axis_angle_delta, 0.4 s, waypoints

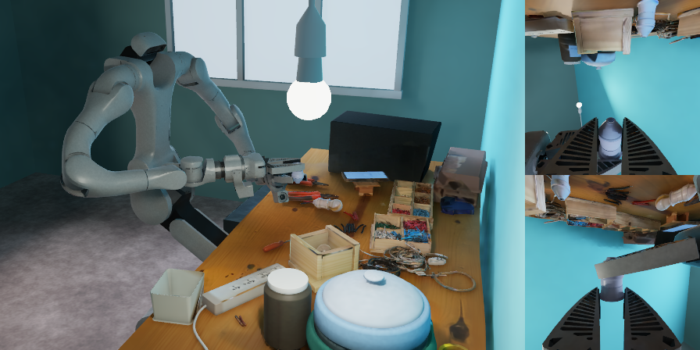R 529 -5 254, 83 56 1, -56 83 1, 42. L 531 -7 205, 65 -70 28, 73 68 0, 40. Camera 1074 -1590 828, -36 87 -34, 92 39 0

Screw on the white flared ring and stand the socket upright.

right position: -0.1 0.0 0.4; gripper: 6.8
left position: 0.0 0.0 0.0; rotation: -0.55 -0.83 0.00 0.1; gripper: 2.6
